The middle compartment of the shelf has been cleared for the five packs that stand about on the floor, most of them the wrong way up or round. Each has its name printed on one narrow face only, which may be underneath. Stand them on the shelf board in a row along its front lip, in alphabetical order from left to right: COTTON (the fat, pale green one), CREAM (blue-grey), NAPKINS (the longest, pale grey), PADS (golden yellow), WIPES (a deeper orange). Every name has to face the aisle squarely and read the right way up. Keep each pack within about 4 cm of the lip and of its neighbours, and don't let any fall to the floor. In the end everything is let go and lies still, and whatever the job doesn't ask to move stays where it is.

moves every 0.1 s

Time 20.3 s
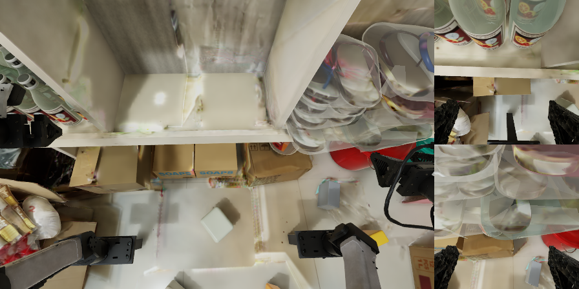C566 R608605291495557582600502505094 L400606304499590544600498505094

R492507500498495499480 L509507496499500503490
R483514501497490499480 L518513493498500506490
R476520501495486499489 L528518489498502508494
R473522500495484499500 L528516487500501508500
R475518499496485497500 L525513488502500508500
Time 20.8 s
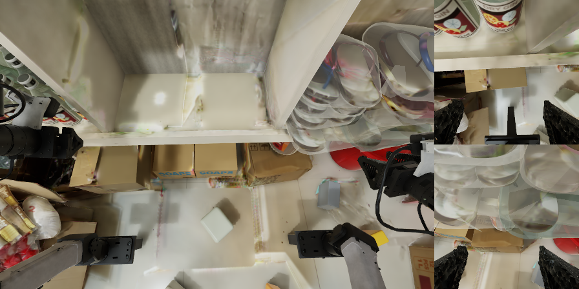C566 R600611292481562577598505520076 L412614300498592538600504496084

R477517498497485497500 L523515489502500508500
R477517498498485497500 L524517490502501507500
R477518498498485497500 L525518490502502507500
R476517497499484497500 L526518490503503507500
R477516498499484497500 L526518490503503506500
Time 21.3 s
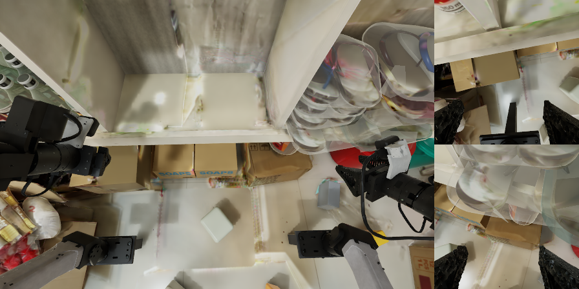C566 R591619290467567567592507538076 L424623295495593536598511485084

R478515499500484497500 L525519490503503506500
R485509500501489497500 L514510495504500504500
R486510500501489498500 L514510494505500504500
R484513500500488498500 L518512493505501504500
R478517498499484499500 L525518489504504505500
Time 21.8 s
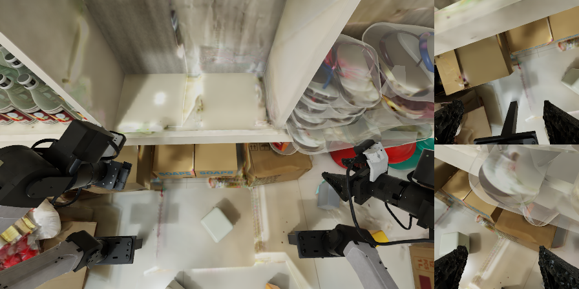C566 R582625288456569557583508555076 L437632289493593536595517473084

R483513499500488499500 L516512493503502504500
R484512499500488499500 L515512494504501504500
R482513498500487500500 L518516493504502505500
R477517496499484500500 L526523488503505507500
R483513497499488500500 L517517493503502505500
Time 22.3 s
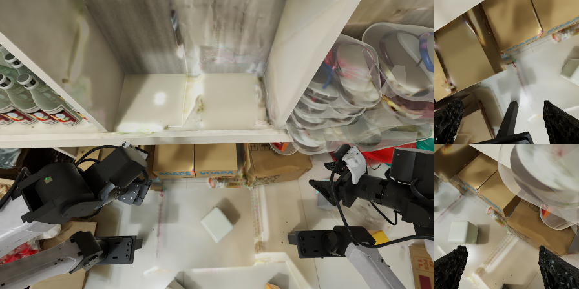C566 R575632286448572545573511567076 L447639283493593537590522462084

R481512497500487501500 L516516494504501505500
R480512496500486502500 L518517492505502505500
R475517492499483502500 L524522487505505507500
R480511494500486502500 L516517492504502505500
R479510493500486503500 L515515493506501505500
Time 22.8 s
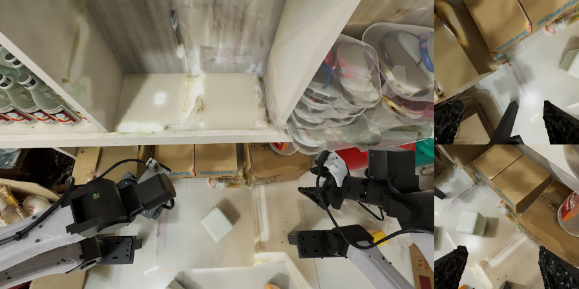C566 R570638283443574534563513577076 L456647277491592538585527454084

R477510492500485504500 L517516491507502505500
R473516488498482504500 L522522485507505507500
R479511491499486504500 L514517491505502506500
R479510491499486504500 L513516492507501505500
R477510489500485505500 L516516489508503505500
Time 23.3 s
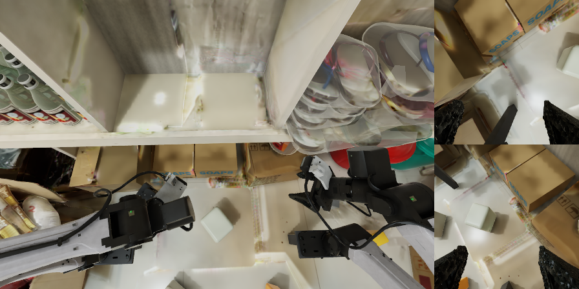C566 R562644280437575521549517585076 L466655271491590542580532449084

R473515484499482505500 L520521483508506507500
R480510488499486505500 L512516489507503505500
R480509488499486505500 L511515490508502504500
R479510487499484505500 L513515488509503504500
R475514481498481505500 L518520482510506506500
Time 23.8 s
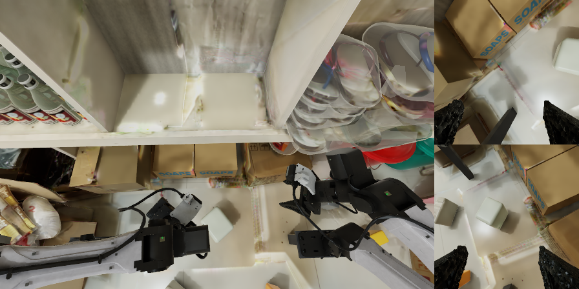C566 R556650276435575508535521591076 L473662264490588547574538444084

R475515479497481505500 L520522479510507506500
R475515479497481506500 L522519480511507504500
R475514479497481506500 L525515481512507502500
R475515478497481507500 L528513481512507501500
R476515477497481507500 L528513480512507501500
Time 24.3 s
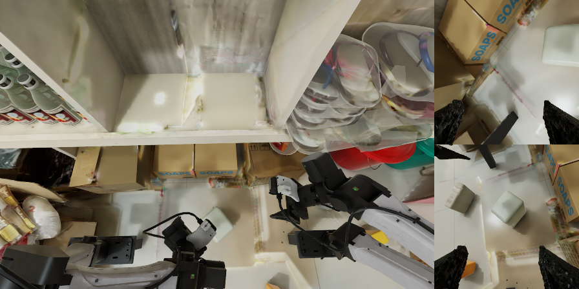C566 R548659267434574487512528595076 L483674251491583555560549437084

R477514477497481507500 L526514480512507501500
R477514477497481507500 L524515480513507501500
R477514476496481507500 L523515479513508501500
R478514476496481507500 L522515479513508501500
R479515475495481507500 L522515479513508500500
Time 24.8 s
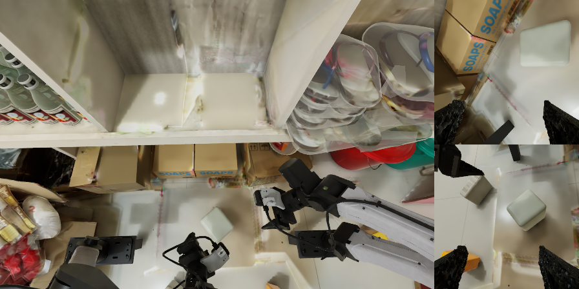C566 R541666260438572470492532594076 L491683240495578562552555435084

R479515474495481508500 L522516479514508500500
R480515473495481508500 L521516479514508500500
R480514472495481508500 L520517479514509500500
R481514472494482508500 L518516480514509500500
R482512474494483508500 L516514483513508500500
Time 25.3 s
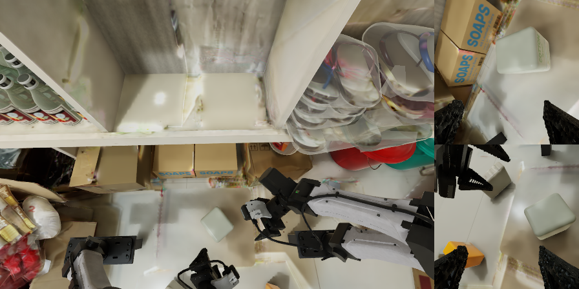C566 R535676250446569451470538587076 L502694227505572570544561434084

R485506481495487508500 L511508489512506500500
R486502484496489507500 L507505493511505500500
R487499487497490506500 L505503496510505501500
R488500487496491505500 L504504496510505501500
R489499489496492504500 L502504497510504502500
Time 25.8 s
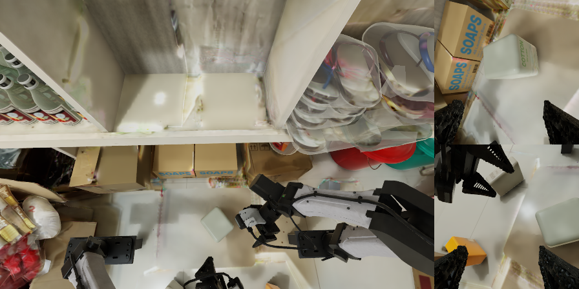C566 R532681245451567443460541582076 L506699221511569572541563434084

R491499489495494504500 L502503498509504502500
R491497490496494504500 L501501500509503502500
R492497490495495504500 L500500502509503502500
R492497490495495504500 L500500502509503502500
R492498491495495503500 L499501501509503502500
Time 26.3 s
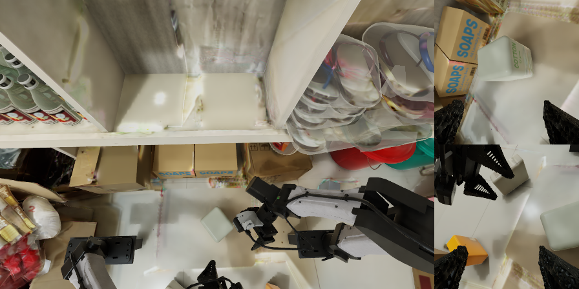C566 R532683243454566440457542580076 L508702218514568573540563434084

R493497492496495503500 L498499502509503502500
R493495493496496504500 L497498504508502502500
R494493494496496504500 L497496506508501503500
R495493494496497504500 L497496507508501503500
R495494494496497503500 L496496508508501503500
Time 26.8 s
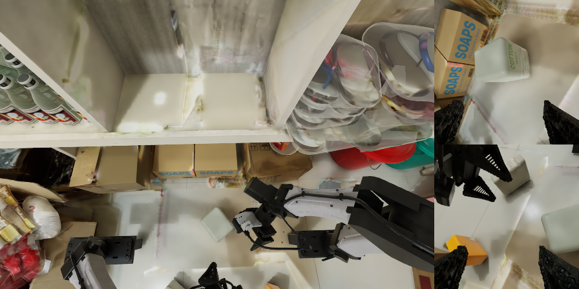C566 R531683243454565439455542579076 L509702217515567573540563434084

R496494494496497503500 L494496509508501503500
R496495495497498502500 L493496508508501504500
R498496497498498502500 L494495506506501504500
R500498497 L495496504504501503500
L497496502
